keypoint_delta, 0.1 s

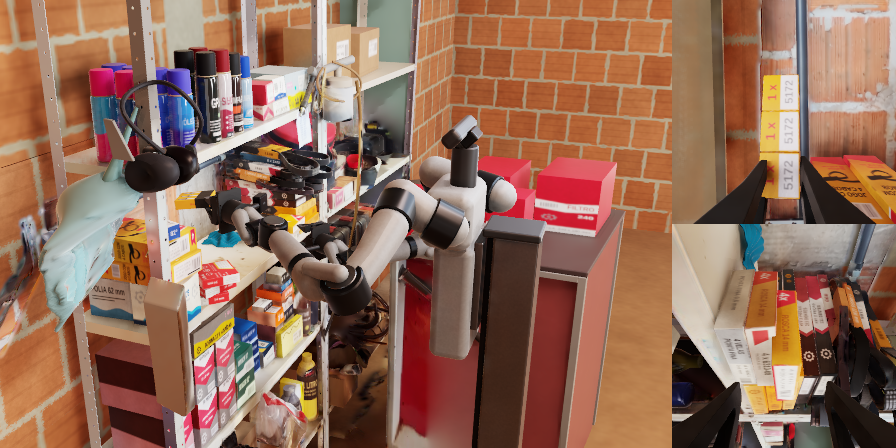R -102 765 2009, -68 0 74, -1 -100 0, 52. L -309 567 1703, -69 1 72, 1 100 -1, 19. Base. Camera 825, 0 34 94, 100 0 0

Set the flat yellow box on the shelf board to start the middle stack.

R497498503497504498498495498 L500500500500489500500512500 B500500500
